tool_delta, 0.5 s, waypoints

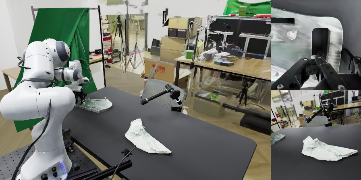R -445 712 1354, -1 100 1, -97 -1 24, 37. Camera 726, 0 41 91, 100 0 0

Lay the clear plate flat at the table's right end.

R500499500501500500464
